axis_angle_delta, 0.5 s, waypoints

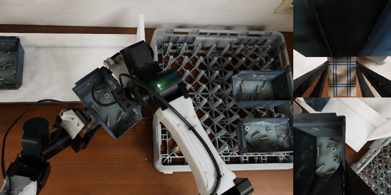R 411 -10 238, 27 32 -91, 64 -77 -8, 3. L 358 78 159, 60 -71 -37, -76 -65 1, 61. Camera 150 9 953, 32 -11 -94, -4 -99 10

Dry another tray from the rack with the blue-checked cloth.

right position: 0.0 -0.1 0.1; rotation: -0.70 -0.64 -0.31 0.5; gripper: 0.0
left position: -6.2 -5.1 0.4; rotation: -0.49 -0.51 0.71 1.3; gripper: 4.6
